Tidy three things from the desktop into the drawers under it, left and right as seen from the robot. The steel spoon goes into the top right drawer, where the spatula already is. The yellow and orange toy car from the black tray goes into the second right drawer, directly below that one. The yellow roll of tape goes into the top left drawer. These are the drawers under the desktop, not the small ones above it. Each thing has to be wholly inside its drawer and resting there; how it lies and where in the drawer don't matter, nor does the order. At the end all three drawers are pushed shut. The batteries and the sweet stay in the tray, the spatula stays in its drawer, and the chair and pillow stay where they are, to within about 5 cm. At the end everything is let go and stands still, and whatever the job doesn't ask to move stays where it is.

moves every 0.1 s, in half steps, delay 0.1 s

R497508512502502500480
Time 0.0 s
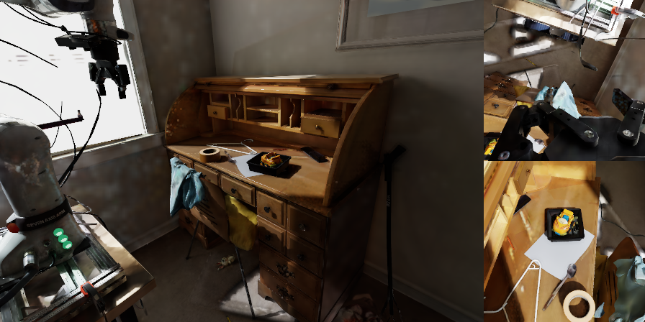C523 R392526444490599502410490542085e330472347

R495516527502502498480
R485538566508506495482
R475558601509510491492
R464580633513512491500
R460592649513514489500
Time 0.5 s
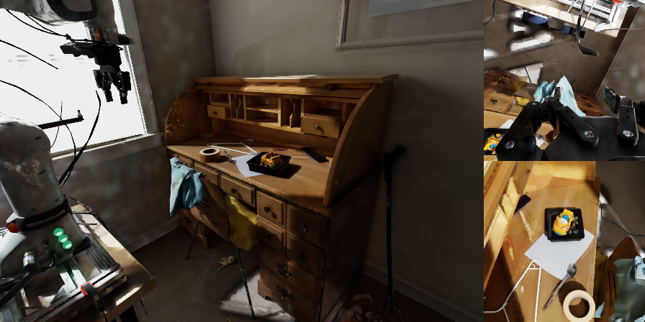C523 R390533456494600507411492544064e331470351

R459598657515516488500
R459598659515516488500
R459596661515516490500
R459596661515516490500
R459596663515516492500
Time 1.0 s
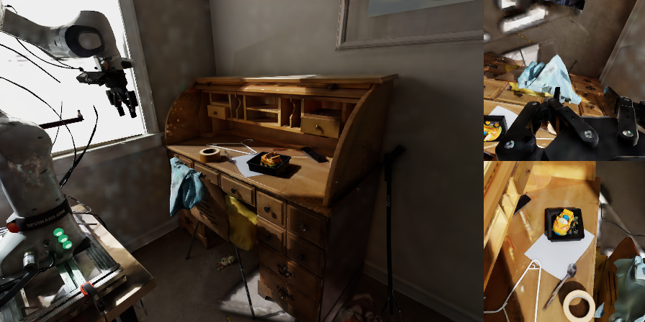C523 R383550485505598517414496551064e336463365

R460598665515516492500
R464598667515516492500
R468594670515516490500
R472588668513514491500
R472584664513514495500
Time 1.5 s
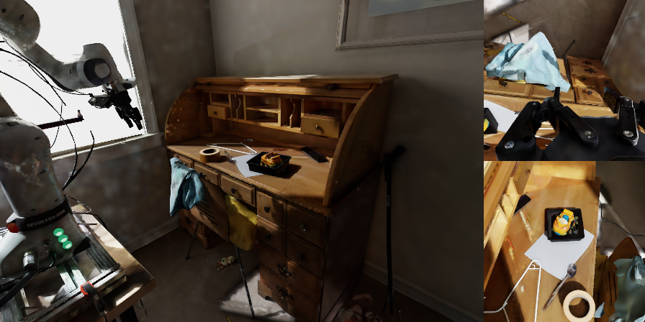C523 R375570515517595526419499559064e348459392

R473576654514512496500
R474570648514512498500
R474574652514514498500
R471580660516514498500
R472596668518514496500
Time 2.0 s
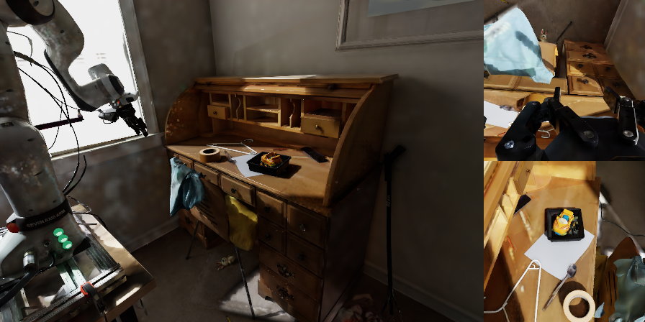C523 R370584539524591534423497564064e364466418

R480610669515516492500
R494624666515516488500
R506632662517516486500
R519636653518514484500
R530640646520512482500
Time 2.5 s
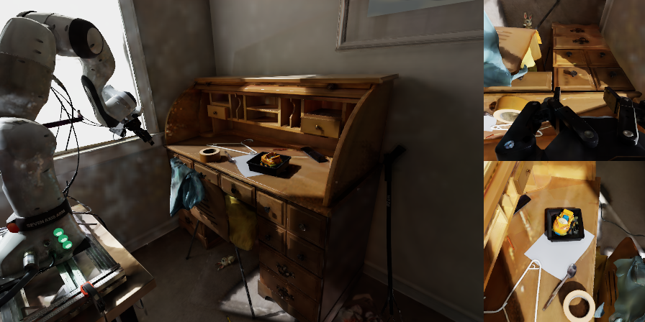C523 R368606563532586541428494569064e370485444

R541642634520510482500
R548642628522510481500
R557644615522508481500
R562644606522506481500
R567644597524504481500
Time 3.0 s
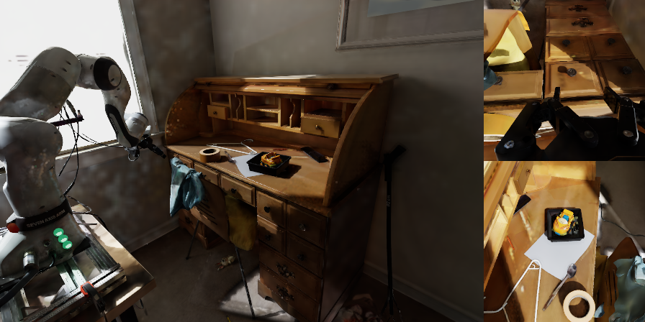C523 R376630578541578546431494572064e369508459

R568644591524502481500
R564630588523500485500
R560616586521498488500
R547584581515496492500
R536558575513494495500
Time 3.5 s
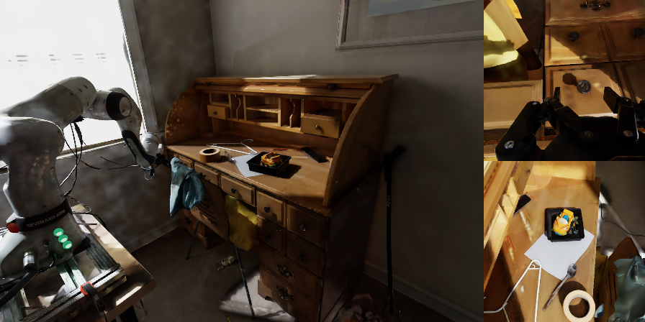C523 R389654588550570551433493574064e367535466

R527536565510494497500
R526526557506494497500
R523520548504494500500
R520520540
R513516529
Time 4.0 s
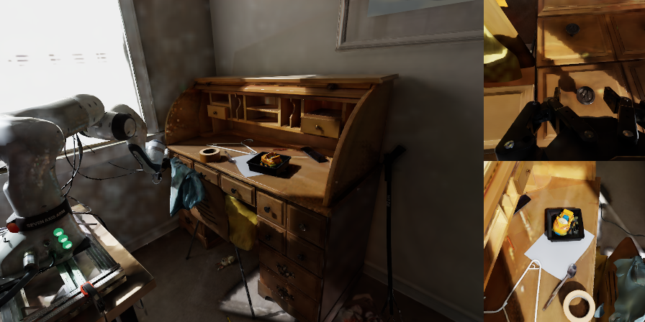C523 R394660596550567554432492573064e368552466

R508512521
R504506516
R501502512
R499502510
R499502508
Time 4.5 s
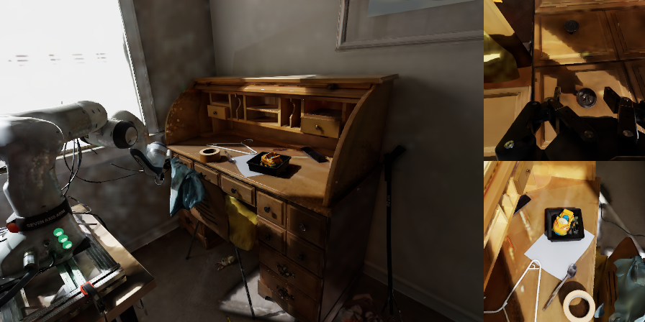C523 R395661598550567556431492572064e368558464

R499502506
R500504502
hold
hold
hold
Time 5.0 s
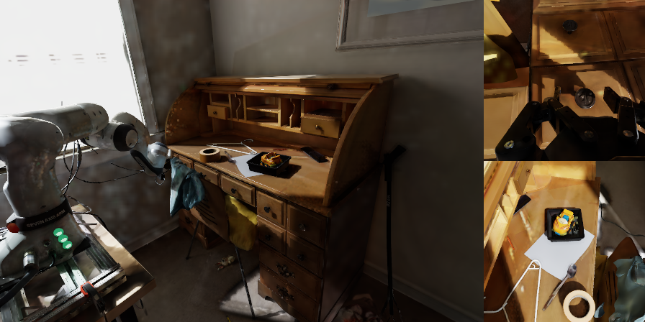C523 R395661599549567556430491571064e368560464

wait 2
R494488497
R487480491
R487474493
R489472493
R500480496
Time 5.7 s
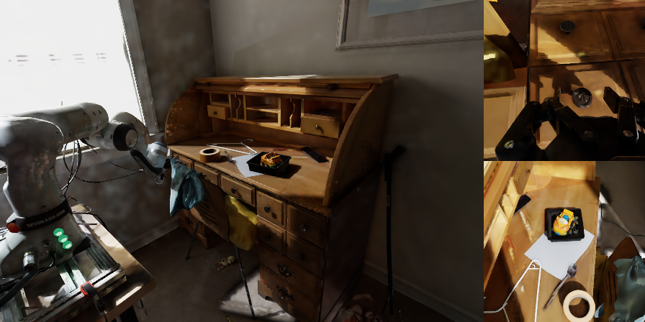C523 R394659600548567557430491570064e368559464

R508492499
R512500501
R514504502
R512504503
R510504501
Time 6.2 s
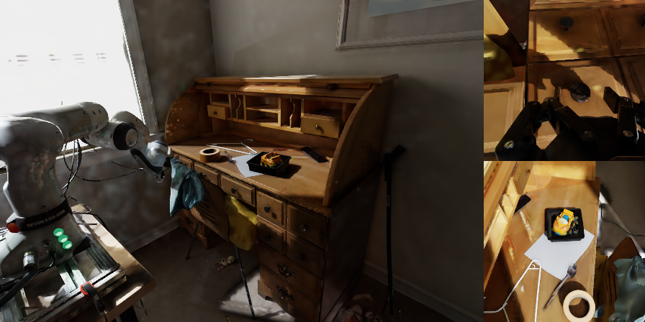C523 R395659600548567556430491571064e368559464

R506504499
R504502500
hold
hold
hold
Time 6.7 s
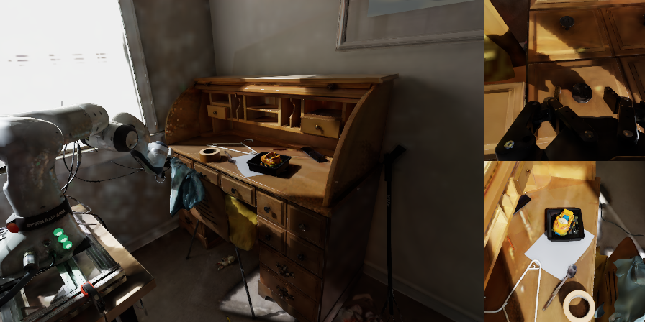C523 R395659600548567556430490571064e369560464

hold
hold
R504500500500502498460
R502500500500502498460
R500500500500502498460
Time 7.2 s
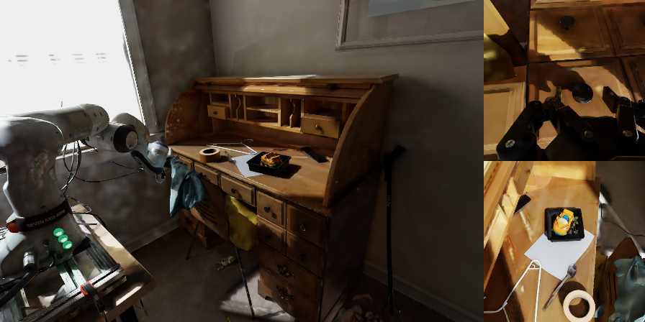C523 R396659600549567556430491571048e368561464

R500500500500502500460
R498500500500500500460
R498500500500500500466
R500500500500500500468
R500500500500500500468
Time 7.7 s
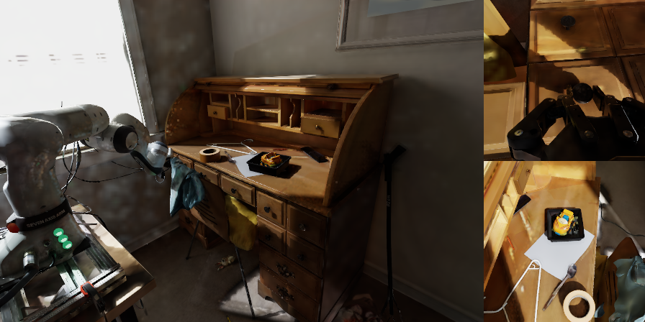C523 R395659600549567556431491572032e368560464

R500500500500500500468
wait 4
R491500489
R480500478498500502490
R448500447494500505490
R419500418491498509490
R385500388487498511490
R360500362484496516490
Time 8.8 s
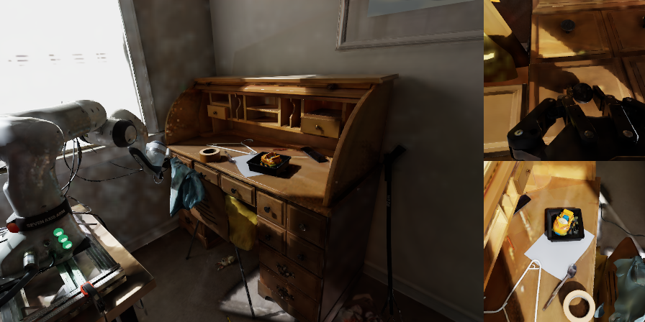C523 R391659596549567555431492572032e366552465

R342500344482496520490
R331500333482496522490
R324500326482494522490
R322500324483494524490
R333500335484494522490
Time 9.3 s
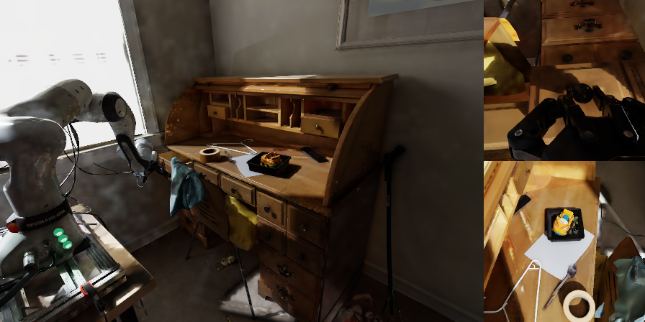C523 R371660577545574550432493573032e360531467

R347500348486494520490
R373498373490496517490
R398498396494496515490
R427498423495496513490
R448498445497496510490
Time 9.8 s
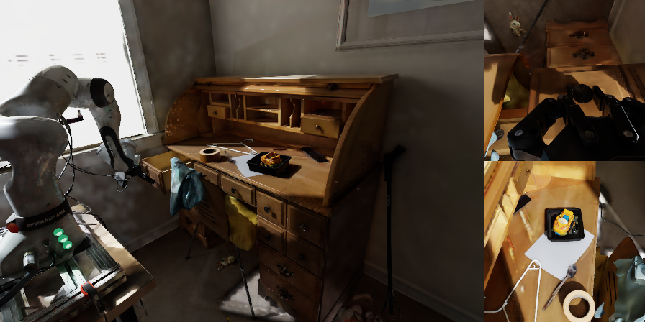C523 R354660561541579546431494572032e354519465

R463498460499498510490
R470498465499498508490
R472498467499498508490
R472498467499498508490
R472498469499498508490
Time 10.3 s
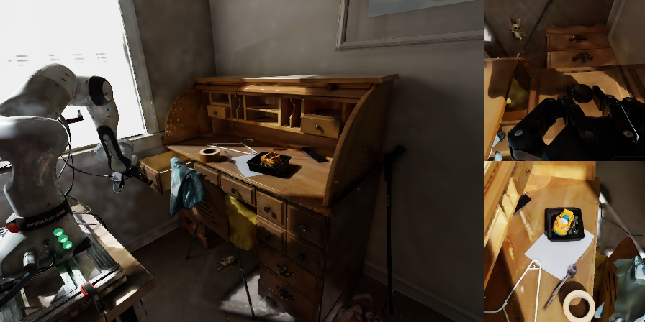C523 R352660559540579546431493572032e353517465

R479498474499498508490
R488498483499498506490
R497498492
R506498499
R511498505
